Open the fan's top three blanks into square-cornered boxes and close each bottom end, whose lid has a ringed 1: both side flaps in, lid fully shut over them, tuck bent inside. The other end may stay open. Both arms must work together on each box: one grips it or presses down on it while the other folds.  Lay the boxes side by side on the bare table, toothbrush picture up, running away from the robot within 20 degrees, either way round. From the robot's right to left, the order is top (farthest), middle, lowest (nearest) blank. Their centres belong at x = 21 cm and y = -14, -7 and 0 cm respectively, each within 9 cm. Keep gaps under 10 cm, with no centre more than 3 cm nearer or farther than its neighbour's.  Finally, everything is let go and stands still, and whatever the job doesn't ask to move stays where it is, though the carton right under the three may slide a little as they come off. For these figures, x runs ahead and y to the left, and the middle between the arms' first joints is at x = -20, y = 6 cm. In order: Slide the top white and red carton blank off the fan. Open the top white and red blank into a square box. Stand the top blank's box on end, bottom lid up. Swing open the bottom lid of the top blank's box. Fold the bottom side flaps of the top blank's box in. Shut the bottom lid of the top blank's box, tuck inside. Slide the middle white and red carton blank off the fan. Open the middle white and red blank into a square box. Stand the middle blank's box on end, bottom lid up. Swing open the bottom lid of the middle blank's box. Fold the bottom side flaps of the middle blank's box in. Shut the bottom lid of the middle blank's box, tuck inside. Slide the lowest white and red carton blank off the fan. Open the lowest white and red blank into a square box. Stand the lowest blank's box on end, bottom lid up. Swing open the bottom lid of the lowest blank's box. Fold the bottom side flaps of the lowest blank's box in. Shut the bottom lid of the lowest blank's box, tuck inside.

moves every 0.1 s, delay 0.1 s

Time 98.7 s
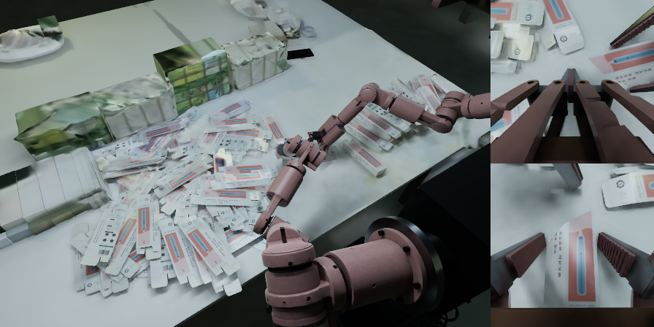C550 R561742459448585490481500598074e665679443 L541739457504582557600501492000e515682349

R500498500502500500490 L500503498
R500497500503500500490 L500503498
R500498500503500501490 L500503498
R500498500 L500502498
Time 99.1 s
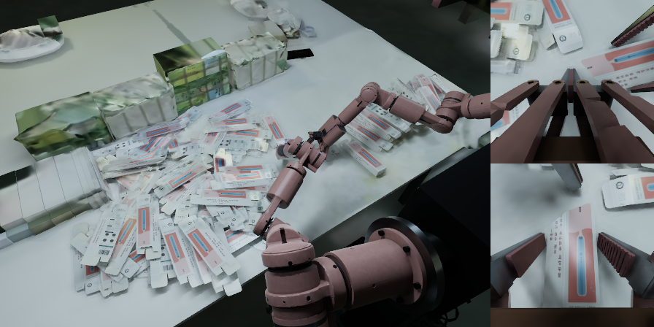C550 R562741459448585493482497598074e666680443 L541739456504582558600501492000e515683348

R500498500503500501490 L499502498
R500498500505500501490 L499502499
R501498500505500501490
R501498500505500501490
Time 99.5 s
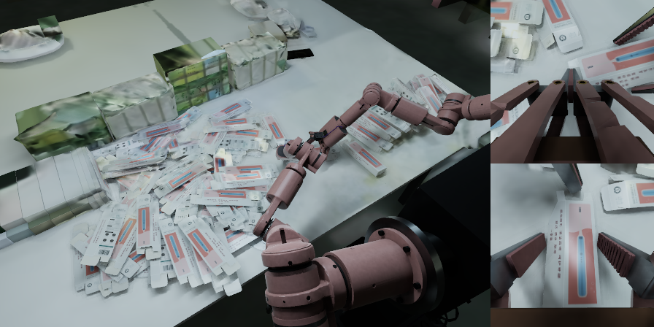C550 R562740458446584498482491598074e667681443 L541739456504581558600501492000e515683348

R501498500504500500490
R500498500504500500490
R500498500504500501490
R501498500504500501490
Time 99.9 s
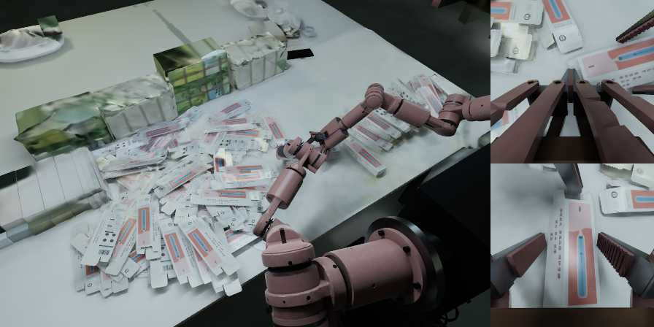C550 R562740458446584503481484597073e669683442 L541739456504581558600500492000e515683348

R502498500504500501490
R501498500503500501490
hold
hold
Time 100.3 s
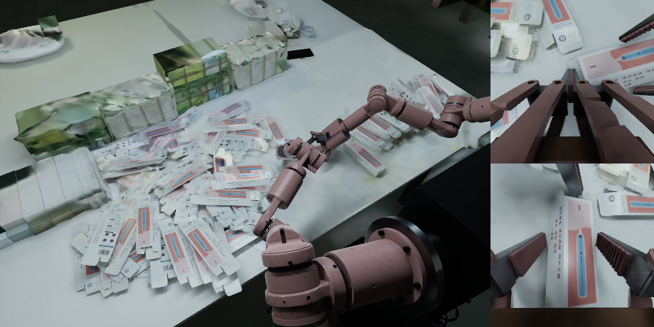C550 R562739458445583507481479596070e671684442 L541739456504581558600500492000e515683348

R500499500500501500491 L500501499
R500499500500501500492 L500501499
R500500500500500500493 L499502499
R500500500500500500493 L499502499
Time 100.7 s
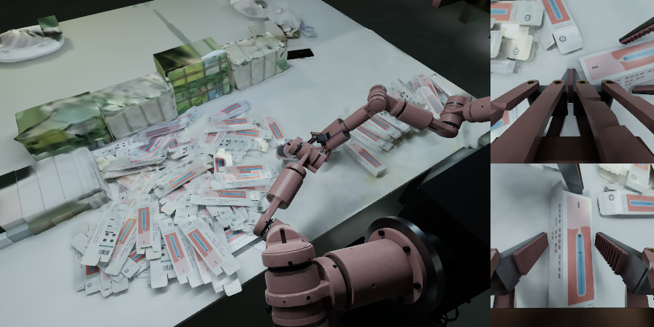C550 R562739458445583507481480596068e671684442 L541739456504581558600501492000e515683348

L500502498
L500501498
hold
L500502499
L500502499
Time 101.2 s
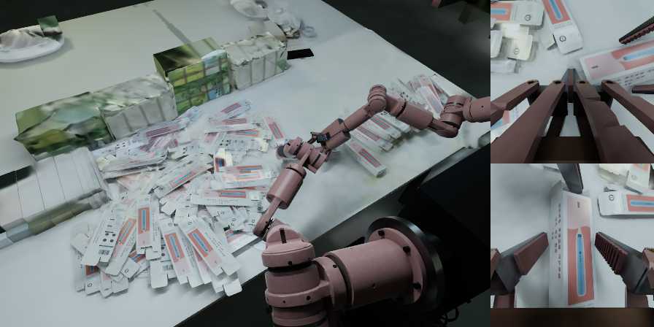C550 R562739458445583507481479596068e670683442 L541739456504581558600501492000e515683348

L499502499
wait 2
R501500497494500499508
R502500494488500498500
R502501496486500497490 L500495499
R501503499485500497490 L500489499
R500500499491500499486 L500487498
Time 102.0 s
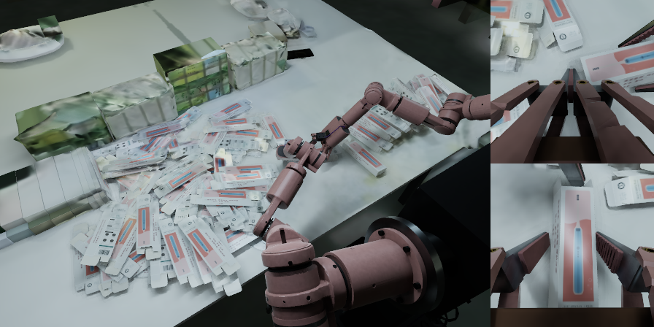C550 R563740457448585490482501598061e668681444 L541738455504582557600501492000e515683348

R500497498499499500489 L501488496
R501499498501499500493 L501491496
R501499499500499500486 L501493495
R500499499500499500487 L501494494
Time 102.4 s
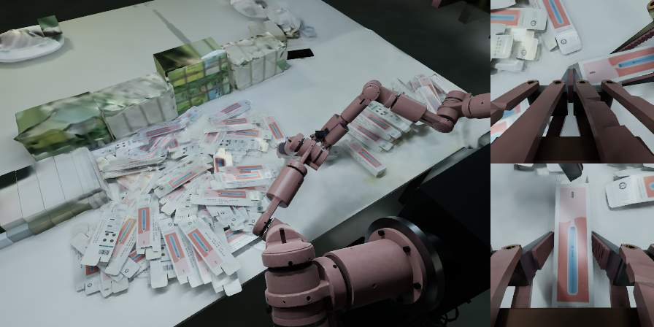C550 R563739456448585488482503598048e666679444 L541733453504582557600501492000e515683348

R500499499500499500490 L501495494
R501499500500499500490 L502495494
R500500500501500500490 L501497496
L501497497
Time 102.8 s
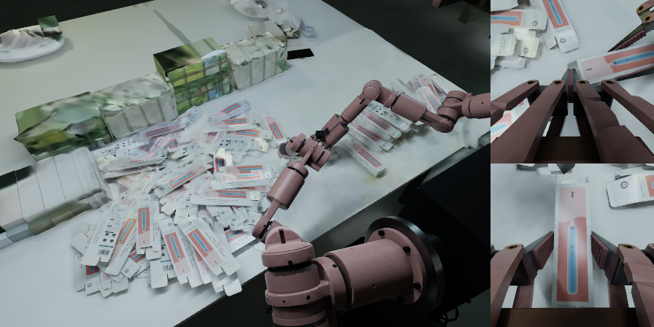C550 R564739456449585488482503598048e666679444 L542731451504582557600501492000e515684347

L501497496
L501497496
L501497496
L501498496
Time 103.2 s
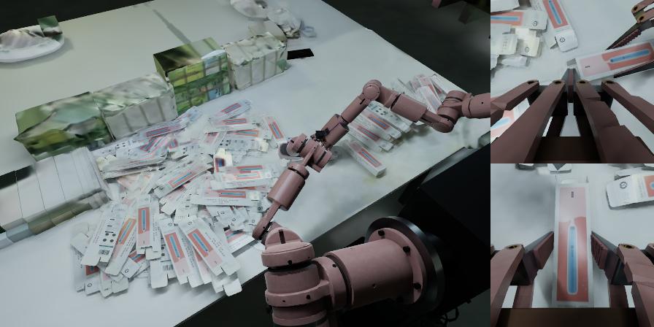C550 R564739456449585488482503598048e666679444 L542730449504582557600501492000e515685346

L500498497
L500498497
L501498497
hold
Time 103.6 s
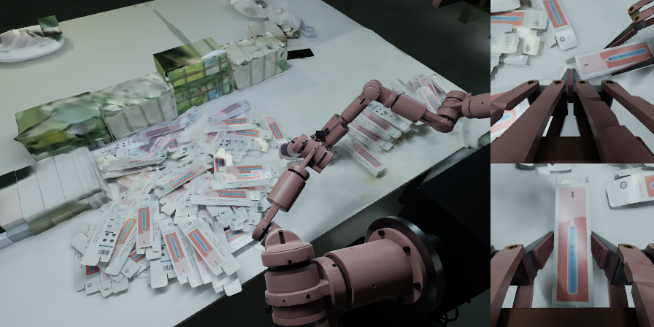C550 R564739456449585488482503598048e666679444 L542729448504582557600501492000e514685346

L500499499
L500499498
L500499498
L500499499
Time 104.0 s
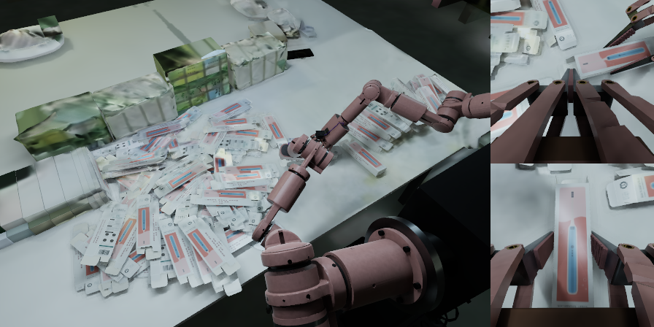C550 R564739456449585488482503598048e666679444 L543729447504582557600501492000e514686346

L501498499
L501498498
L500498498
L500499498
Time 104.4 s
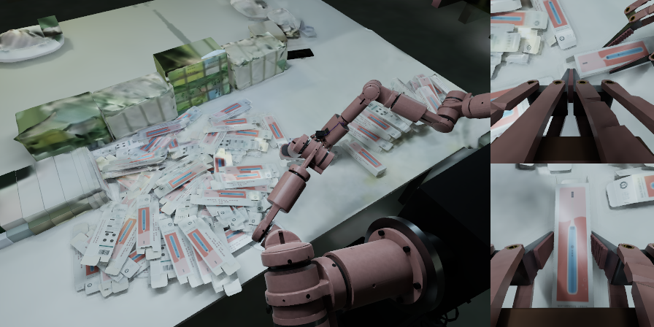C550 R564739456449585488482503598048e666679444 L543728446504582557600501492000e514686345

L501499499
L500499499
L500498498
hold
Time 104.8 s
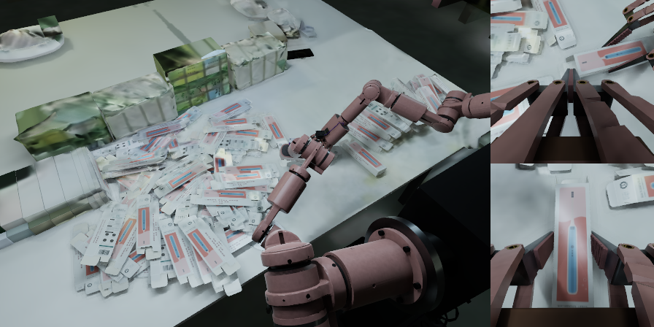C550 R564739456449585488482503598048e666679444 L543727446504582557600501492000e514686345

hold
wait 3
R500494501 L499497497500498499514
R500488502 L499495494500497498505
R499486503 L499494493500497498500
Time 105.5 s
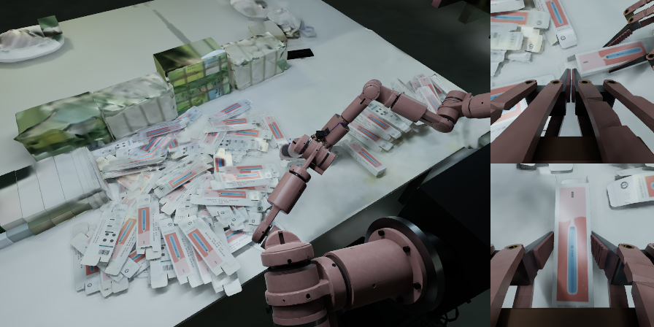C550 R564738456449585488482503598048e666679445 L542726444504582557600500494007e515687345

R499486504 L498494493500497498500
R499486503501501500490 L498494493499497498500
R499486503 L498494493499497498505
R499488503 L499494494500498499505
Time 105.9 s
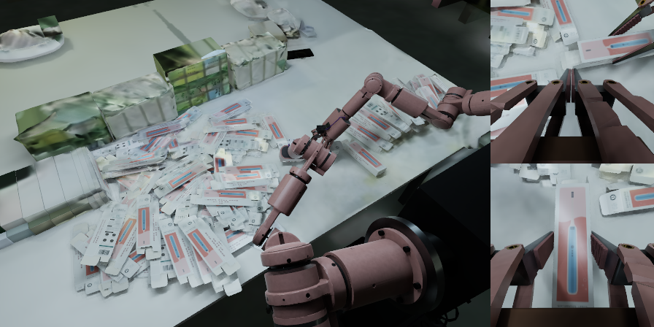C550 R564731457449585489482502598048e665676446 L541723441503583556600497499001e515688344

R499488504501500500490 L499494494500498499508
R498488506502501500490 L500493495500497498508
R498488507 L500493495500497498506
R498488507502501500490 L500492495500497498500
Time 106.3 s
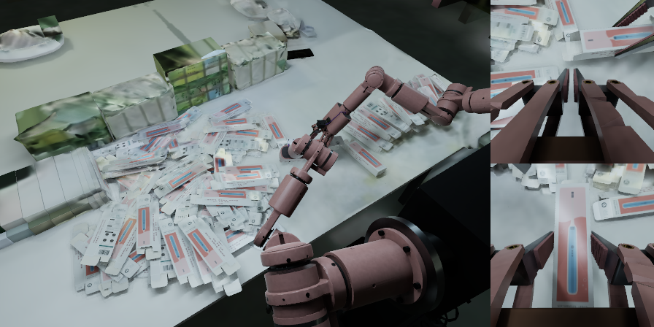C550 R563726459449586491483500599048e664674448 L541721438503583556600495503007e516688343

R498488508 L500492495499497498500
R498487507502501499490 L500492494499497498500
R498488506 L500492495500497498500
R498488505 L501492496500497499508e497498503
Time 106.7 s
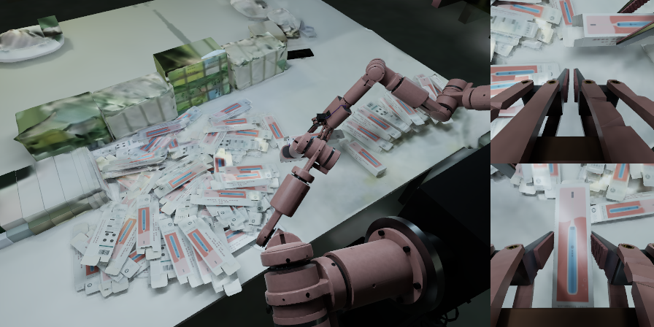C550 R562721463450586494485498599048e662671449 L541717436502583556599492508007e517688344

R499487505502501500490 L501491497500497499508e496496504
R499486505 L501490498500498498505
R498486505501501500490 L501491497500497498500
R498487505502501500490 L501491497500497498500
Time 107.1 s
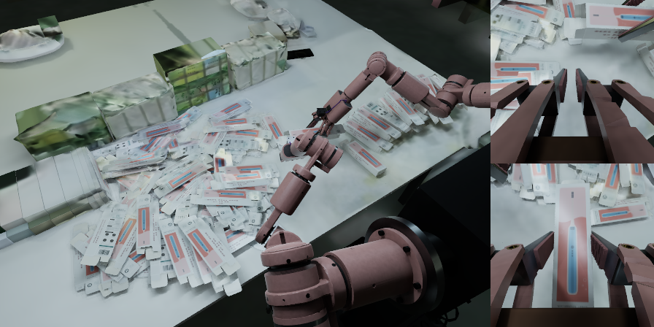C550 R562716464450587497486496599048e661667451 L541714434502583555599489513014e517686345

R499487504 L502491497500497498500
R499488503501501499490 L501491498
R499494503496509499490 L503490499499497498507e498493507
R499498500491517500490 L504488499499496497507e499491509
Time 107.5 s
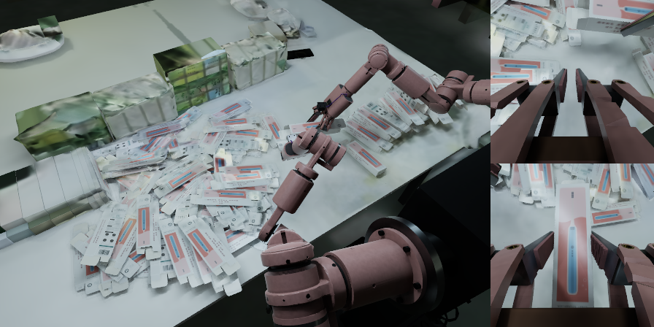C550 R561711467451587499493497600048e659665451 L542710433502584555597486518016e519685347

R500500500489518500490 L505485499500496498505
R500500500489518500490 L504486499500496498500
R500500500491517500490 L504488500500497498500
R499500499491516500490 L505488501500496498508
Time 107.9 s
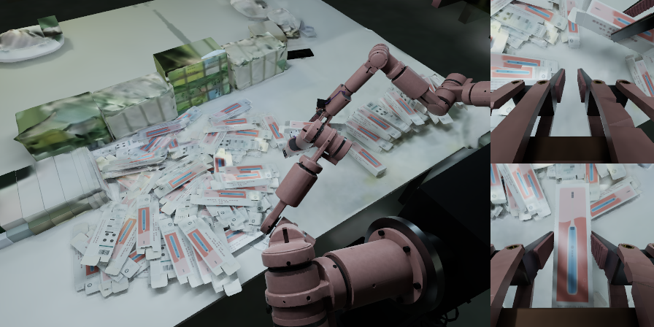C550 R562711467451587500521512597048e658666450 L544705432501584554596484523020e520681350

R499500499490517500490 L505487501499496497508e498488510
R500500499489518500490 L506486501499496497505e495487511
R500500499489519500490 L504486502500496498500
R499500500491516500490 L504488502500497498500
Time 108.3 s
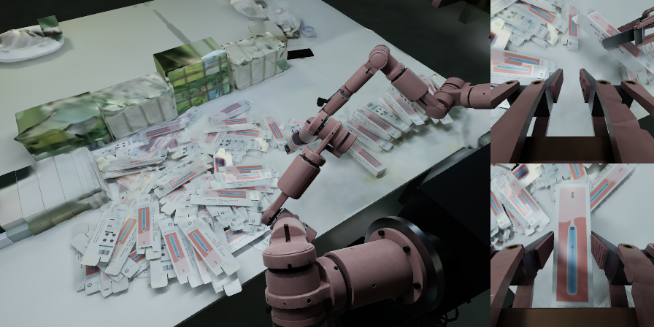C550 R562711466451587499548528584048e657668448 L546699433501585553593480530027e521677354

R499499500491516500490 L506488503500496498508
R500500499489518500490 L506487504500496498508
R500500499489518500490 L506487503500496497505e495485510
R500500500490518499490 L506487503499496497500e493484511
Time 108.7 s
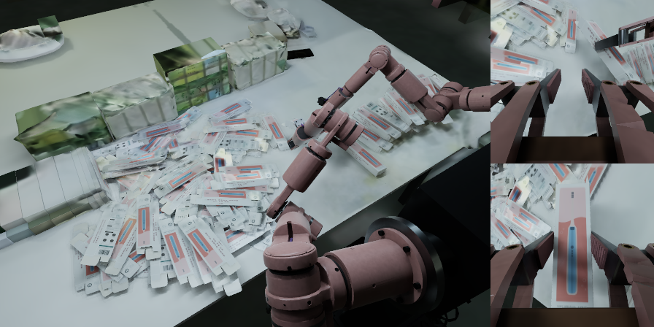C550 R562711466451587499568539562048e655669445 L549694434502585553590475537033e524672356

R499499499490516500490 L504488504499496499500
R499499499490516500490 L506488504500496498500
R500500500490518500490 L506488505500496498500
R499500499490518500490 L506488505500496498500e496484508
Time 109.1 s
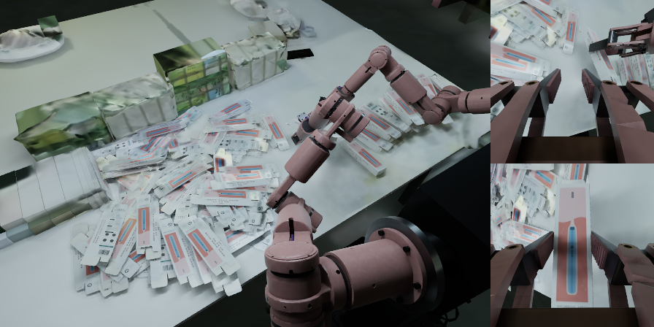C550 R562711466451587499583547531048e653670443 L551688436501586552586473543033e524666360

R500500499489518500490 L507487504500496497500e493483509
R500500499490517500490 L504489504500496498500
R499500500491516500490 L505489505500497498500
R499500500491516500490 L506489506499497498500
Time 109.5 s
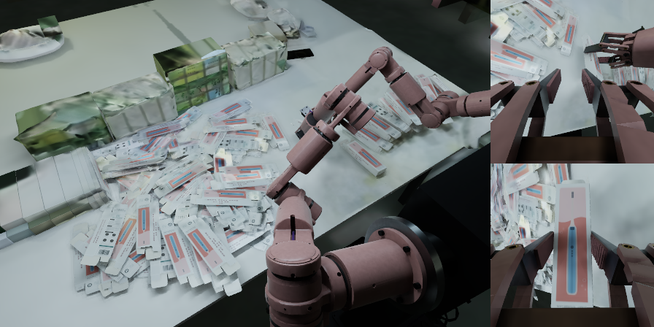C550 R562711466451587499587549504048e652671440 L553684437500586552583471548033e524661363

R500500499491515500490 L506490505499496498500e498484506
R500500499492513500490 L505491504500497498500e495486506
R500500500493512500490 L503492504500498499500
R499500499493511500490 L504493504500497499500
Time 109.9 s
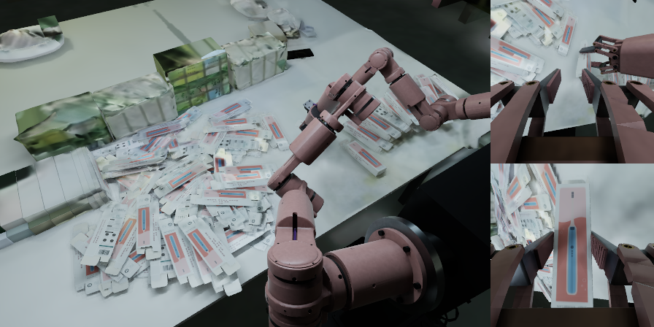C550 R562711466451587499585548479048e650671438 L555681439500586551580469552033e524655365

R499500499495508500490 L503494503
R500499500496508500490 L503495502500499499500
R500500500495508500490 L503495503500498498500e495490503
R499500499495507500490 L503495503e494489504
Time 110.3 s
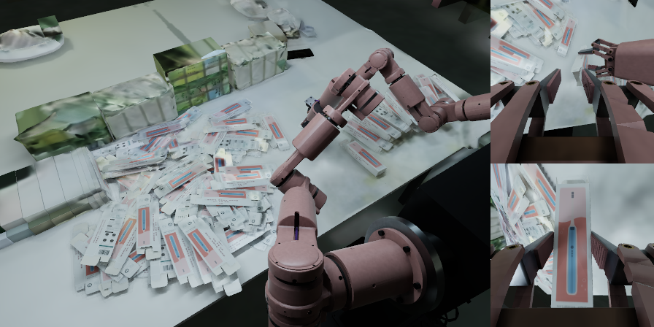C550 R562711466450587499581546465048e649672436 L557678440501586550577467555033e525652366

R500499500496507500490 L501495503500498500500
R500499500497506500490 L502496502
R500500499497506500490 L502496502500499499500
R500500499497505500490 L502497502
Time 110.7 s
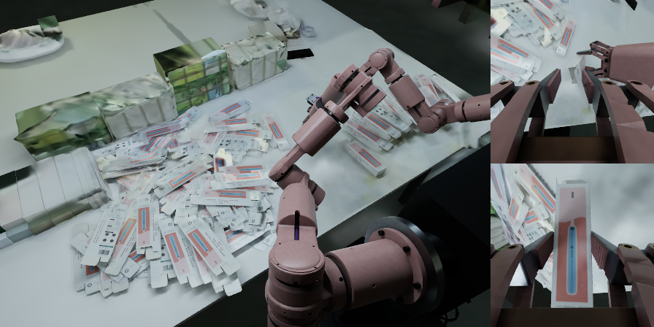C550 R562711466450587499577544454048e648672435 L557677441500586550576467556033e525649366

R499500500497504500490 L502497502500499499500
R499500500497504500490 L501497501e496493502
R500500500498504500490 L501498501500499500500e496492502
R500500500498503500490 L500498502
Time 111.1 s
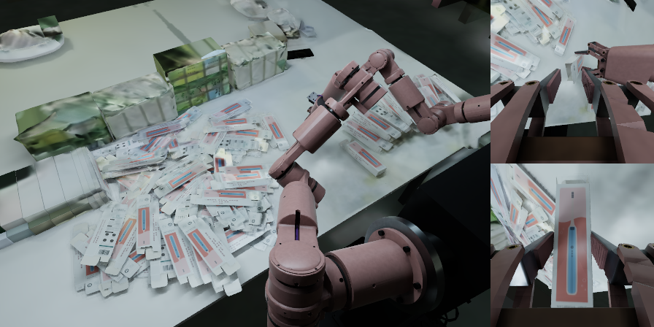C550 R562711466451587499574541447048e647672434 L558676442501586550574466558033e525648367

R500500500498503500490 L501498501499499499500
R500499500498504500490 L502498501
R500500499498503500490 L502497502
R500500500499503500490 L501498501
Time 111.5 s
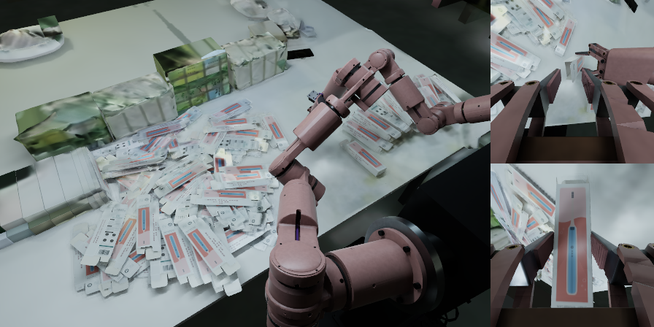C550 R562711466450587499572540443048e647672434 L558675443500587550574466559033e525646367

R500500500498503500490 L501498501500499500500
R499500499498503500490 L501498501
R499500500498503500490 L501498501
R500500500498503500490 L501498501500499499500
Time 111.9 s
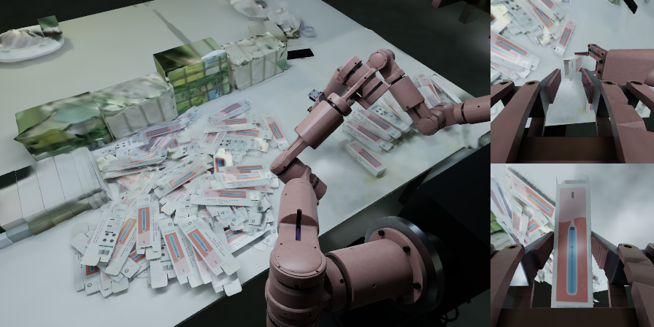C550 R562711466451587499569538438048e647672433 L559674443500587549573466559033e525645367

R500499500498503500490 L501498501
L501498501
Le496497501
Le495497501
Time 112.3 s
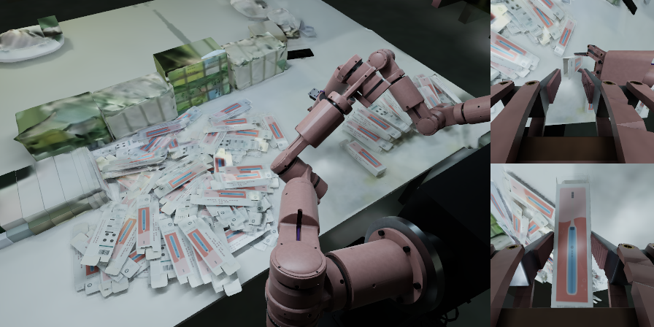C550 R562711466451587499567537436048e646672433 L560674443501587549572465560033e525644368

hold
hold
hold
L499506501503501498495
L498511502505503496495
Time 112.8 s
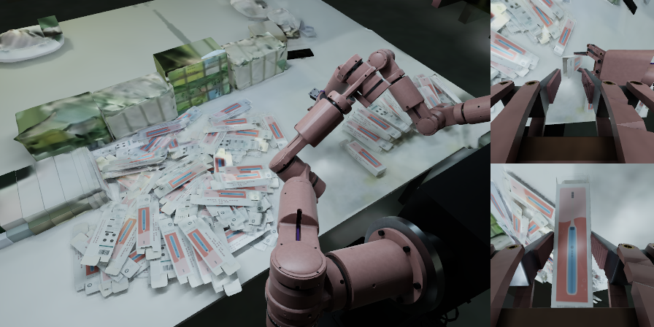C550 R562711466451587498567537436048e646672433 L560674444503586552572463558033e523646367

L496515502505503495500
L496515502505503495500
L497513500503502496500
L499511503505502495491
